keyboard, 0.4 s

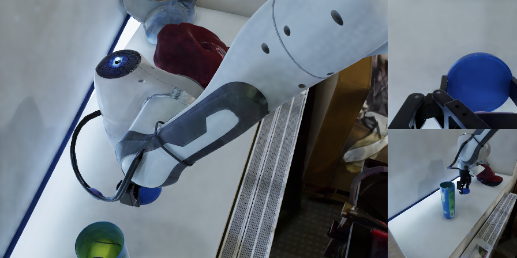R -106 767 484, 2 100 1, -31 1 -95, 74. Camera 848, 0 77 64, 100 0 0

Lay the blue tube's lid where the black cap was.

> f28 x40
